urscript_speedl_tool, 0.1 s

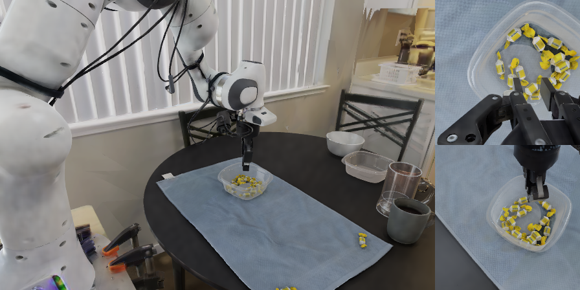R 97 464 891, -1 100 1, 1 -1 100, 27. Camera 572, 0 40 92, 100 0 0

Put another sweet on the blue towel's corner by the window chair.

speedl(in_tool([0.000, 0.000, 0.000, 0.00, 0.00, 0.00]), a=5)
rq_move(176)
